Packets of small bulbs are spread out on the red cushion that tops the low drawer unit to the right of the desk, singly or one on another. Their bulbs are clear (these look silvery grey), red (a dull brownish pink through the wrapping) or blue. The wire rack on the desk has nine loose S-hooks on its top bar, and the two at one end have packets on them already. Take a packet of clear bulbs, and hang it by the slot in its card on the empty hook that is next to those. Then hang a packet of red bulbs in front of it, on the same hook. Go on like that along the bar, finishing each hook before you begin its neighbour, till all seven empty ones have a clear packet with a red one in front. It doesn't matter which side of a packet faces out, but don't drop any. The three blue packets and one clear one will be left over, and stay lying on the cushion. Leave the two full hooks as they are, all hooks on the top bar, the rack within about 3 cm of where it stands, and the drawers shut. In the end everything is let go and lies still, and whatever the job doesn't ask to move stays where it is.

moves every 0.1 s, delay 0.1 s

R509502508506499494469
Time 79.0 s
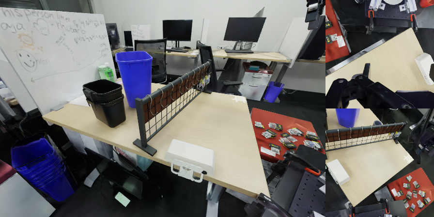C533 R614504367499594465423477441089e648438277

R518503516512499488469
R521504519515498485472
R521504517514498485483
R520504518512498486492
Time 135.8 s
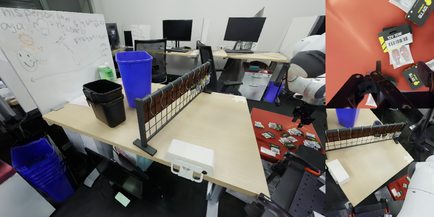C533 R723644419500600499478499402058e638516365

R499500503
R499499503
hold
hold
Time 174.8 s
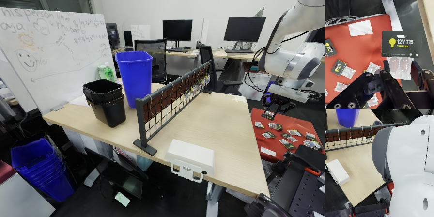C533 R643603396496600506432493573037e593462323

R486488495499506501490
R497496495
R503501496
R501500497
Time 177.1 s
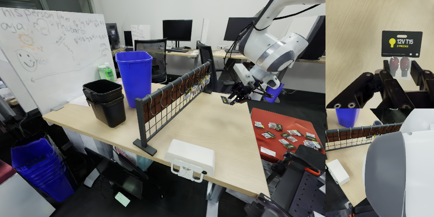C533 R588589407463588529507471596037e598451308

R429473496493526523490e510491489
R438474493492522521490e509493490
R450478492492519518490e508494492
R464483492494514514490e506496495
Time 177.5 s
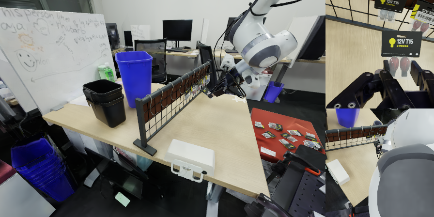C533 R559578405447576537548491588037e602448303

R480490495497508508490e503498497
R493497499499503503490e501500499
hold
hold
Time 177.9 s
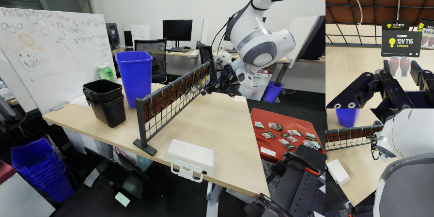C533 R552574403443572539557500582037e603447302

hold
hold
hold
hold
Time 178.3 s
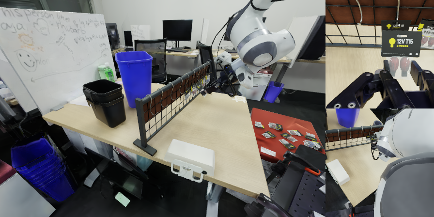C533 R552574403443572539557500582037e603447302

hold
hold
R492499505
R485497510
R485500510
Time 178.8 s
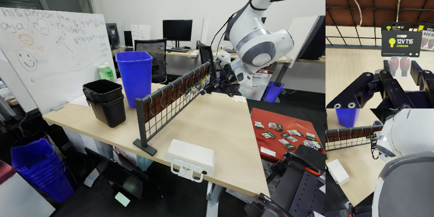C533 R550573405443572539557500582037e602447302

R492504506
R498506502
R497505503
R497506502
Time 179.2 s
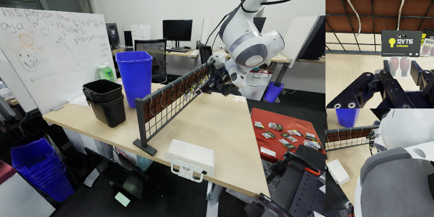C533 R547575407443572539557500582037e598449303

R496506502
R497505502
R497505503
R496507504501500502490
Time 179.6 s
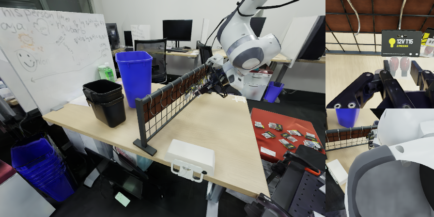C533 R545577408443572539557500582037e595452303

R494508504503500504490
R495509504505500507490
R496507503505500507490
R498505503505500507490
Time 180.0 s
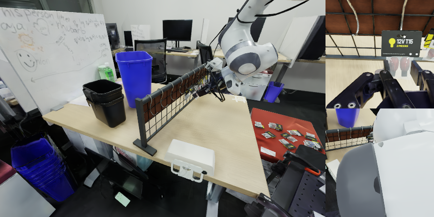C533 R543580409440568542557500582037e592454305

R498502502503500504490
R498503502503500505490
R496503502504500507490
R497504503505500508490
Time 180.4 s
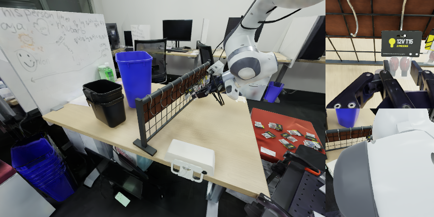C533 R542582410434559546557500582037e589456306

R500503501503500504490
hold
hold
R499499499
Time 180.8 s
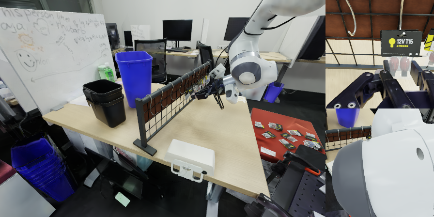C533 R541583411431554548557500582037e588458307

hold
hold
R500499499500500500515
R500500499500500500515
R500500499500499500515
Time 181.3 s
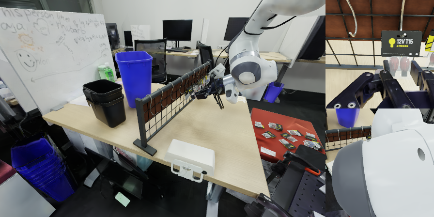C533 R541583411431554548557500582041e588458307

R500500500500499500506
hold
hold
hold
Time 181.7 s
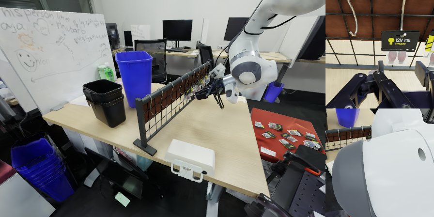C533 R541583411431554547556500583052e588458307

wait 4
R506495496500500500506
R513489492500500500506
R519483489504499496505
R520481489509497493500
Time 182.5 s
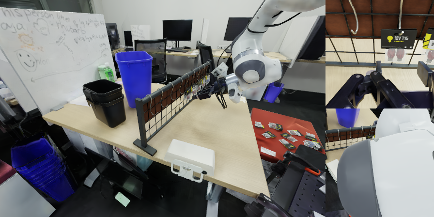C533 R544581409431554547556499583058e591455306

R520483489511496490500
R522483490512496490500
R524481491512496490500
R524480490512496490500
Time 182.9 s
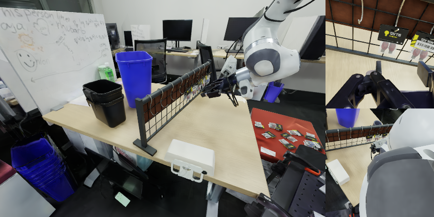C533 R553574405436556552549478585058e602448302

R524481491512496489500
R524481491512496489500
R522483492510496489500
R522485493509497490500
